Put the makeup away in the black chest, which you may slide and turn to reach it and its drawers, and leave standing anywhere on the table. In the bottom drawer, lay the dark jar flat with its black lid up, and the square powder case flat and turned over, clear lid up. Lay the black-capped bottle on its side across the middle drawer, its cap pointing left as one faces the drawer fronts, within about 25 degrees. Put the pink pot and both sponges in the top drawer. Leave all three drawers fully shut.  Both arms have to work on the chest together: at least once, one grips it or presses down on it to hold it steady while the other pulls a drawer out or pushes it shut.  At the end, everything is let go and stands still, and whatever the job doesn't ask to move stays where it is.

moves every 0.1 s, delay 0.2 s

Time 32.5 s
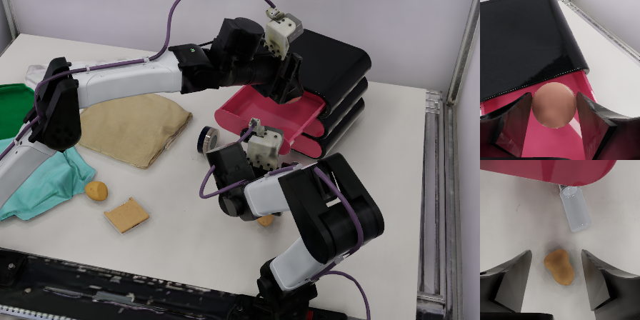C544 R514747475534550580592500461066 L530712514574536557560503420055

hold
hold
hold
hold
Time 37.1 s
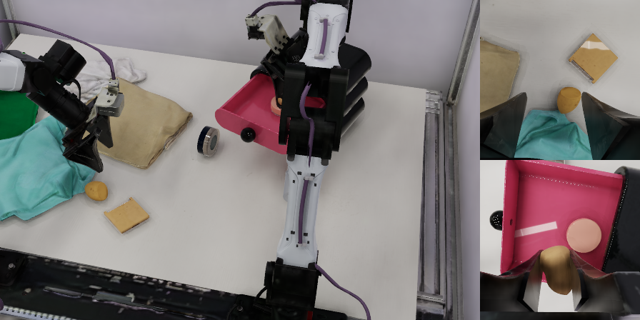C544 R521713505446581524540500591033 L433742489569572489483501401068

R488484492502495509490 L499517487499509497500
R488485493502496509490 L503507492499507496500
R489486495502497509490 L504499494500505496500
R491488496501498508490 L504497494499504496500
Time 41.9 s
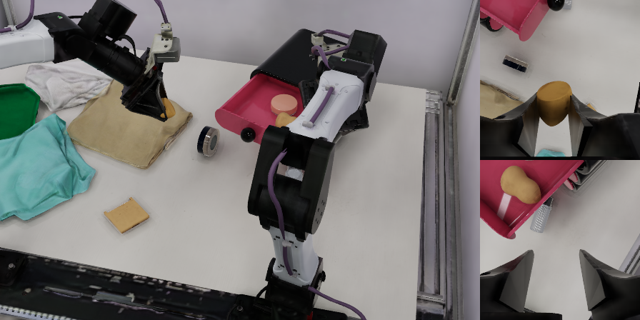C544 R543715481489577562599501516060 L470711492578562503500504400031

R530550503507521498500 L571485550506455487490
R525526509508514497500 L572485552507454486490
R521507513508509496500 L572482553508454484490
R516495513507505496500 L563477550508458483490
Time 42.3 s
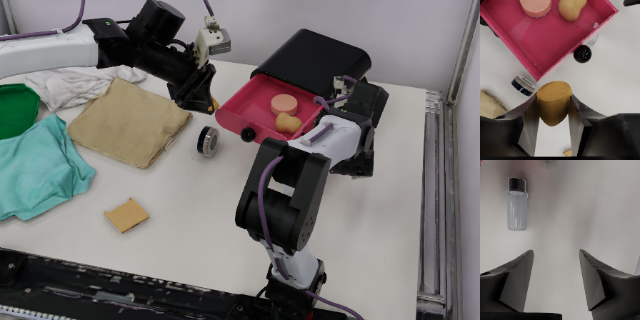C544 R548735476502578563600504492060 L492713498575561525529504404031

R512494511505503497500 L551475546508461484490
R510497507503503498500 L527473536507470487490
R508499505501502498500 L510470528506477489490
R507500504 L495473522505483492490
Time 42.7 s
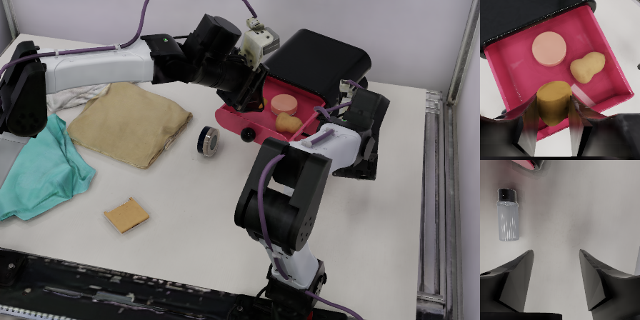C544 R551735478506574567599503488060 L514716506569555548555505416031

R505501502 L494472520505487493490
R503502501 L495472518505489493490
R502500501 L496472517505490493490
L496474515505491494490
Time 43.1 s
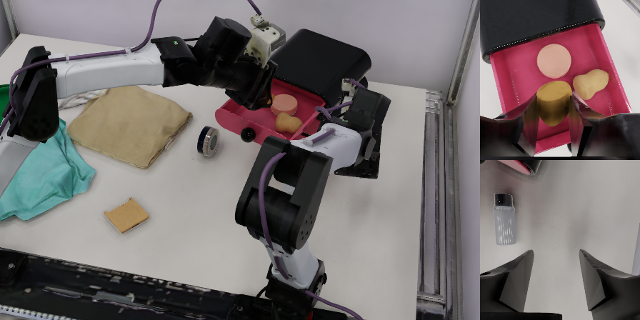C544 R553735479508573567599501486060 L516716508565553554562504422031

R500498501 L497479512504493495490
R500498501 L497484509503495496490
R500498501 L498489506502497497490
R500498501 L499492504
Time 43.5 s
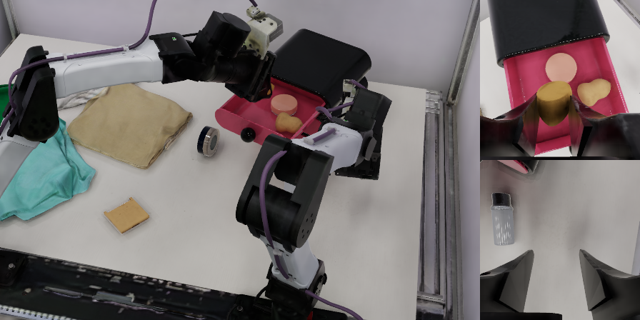C544 R553736479509574567599501486060 L515712511563549560567504426031

R500498501 L499493502
R500498501 L500494500
R500498501 L500495499
L500496498
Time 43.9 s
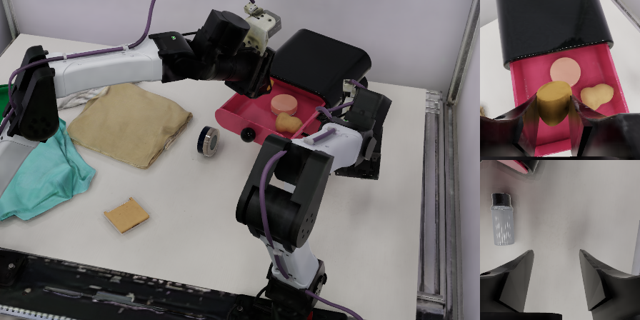C544 R553736479509574567599501486060 L515711513562548562569504428031

L500496498
L500496498
L500497498
L500497498
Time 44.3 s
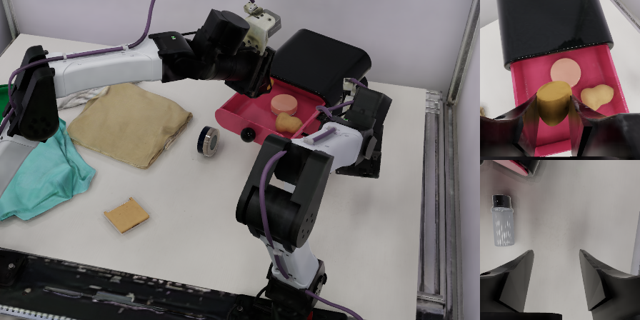C544 R553735479509573567599501486060 L515711513562547563569504428031

L500498499
hold
L501502499
L501502499
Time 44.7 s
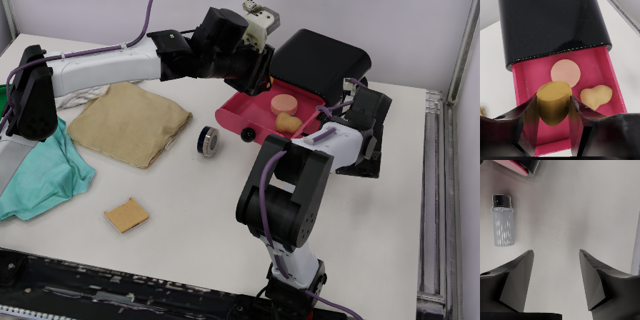C544 R553735479509573567599501486060 L515709513563546563569504428031

L501502499
L501502499
L500502499
L500502499
L500502499
L500502500
L499509499496501504490
L497516499493501507490
L497529499490501511490
L497550500487501515490
L496570500486500519490
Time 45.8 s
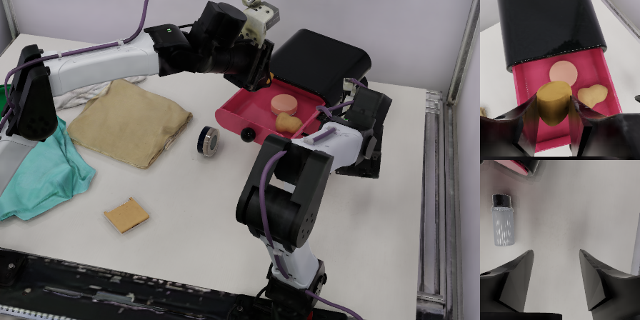C544 R553735479509574567599501486060 L515705512564546561568502427031

L495579498486500520490
L494568497489500516490
L495551497492500511490
L496535498495499507490
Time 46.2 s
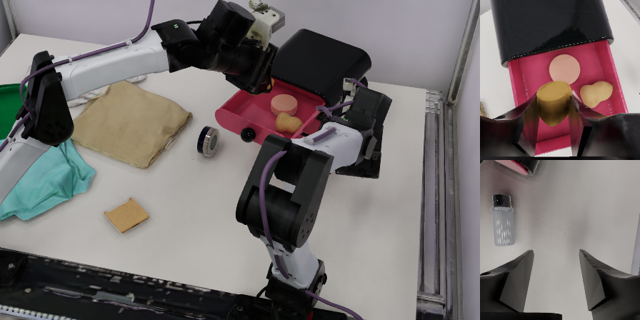C544 R553735479509574567599501486060 L515713513560557557568502426031

L497532500496499506490
L496532500496499506519
L497531500497499506519
L497530500497499506516
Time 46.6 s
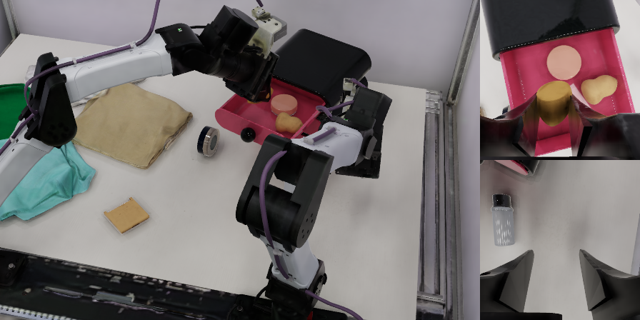C544 R553735479509574567599501486060 L515716512559560555567502426032

L497526501497499505500
L498510501501499500500
L499494502506499495500
L496464498515494485500
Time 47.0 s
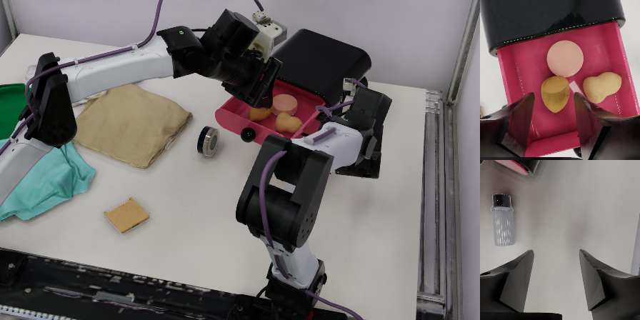C544 R553735479509574567599501486060 L514719512557561554567502426049

L495419496524489472500
L484408477526484470500
L476417459524481472500
L475442440519481476500
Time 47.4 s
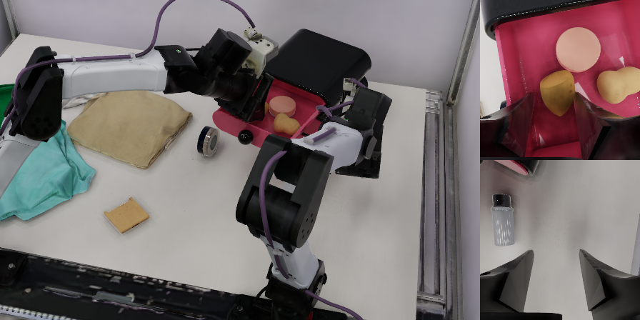C544 R553735479509574567599501486060 L509723511556556561571505430049

L476466432516481479500
L491500455512486484500
L503525478509490489500
L505540501505493496500
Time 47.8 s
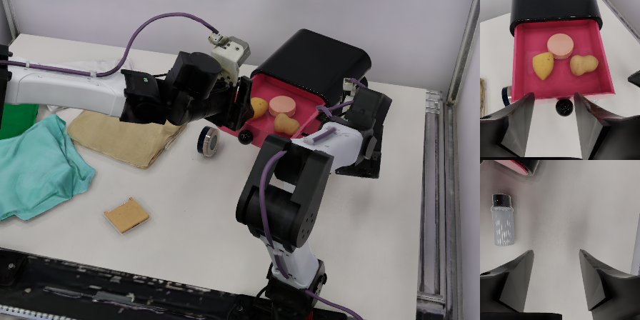C544 R553735479509574567599501486060 L504710491558533574578503438049

L501550513502494503500
L502541515501496505500
L504524517501497504500
L514507526
